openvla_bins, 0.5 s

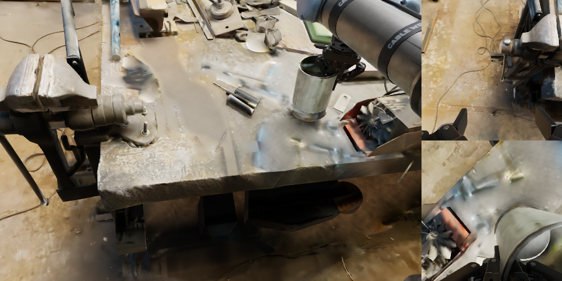R 353 -159 856, 5 67 74, -88 -32 34, 5. L -480 7 319, -24 13 96, 95 -19 26, 87. Camera 699, 14 -57 -81

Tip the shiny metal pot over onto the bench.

129 133 134 132 122 134 0 128 128 128 128 128 128 254
